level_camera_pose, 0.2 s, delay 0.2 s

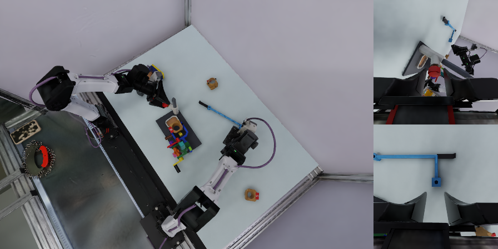R 236 893 156, 29 79 54, 86 3 -50, 50. L -113 850 340, 80 57 -16, 59 -81 4, 47. Camera 955, 0 97 26, 100 0 0
R559723289529579554586503450050 L472712335580557484559419504047

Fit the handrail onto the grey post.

R559723289529579554586503450051 L472712335580557484559422521043
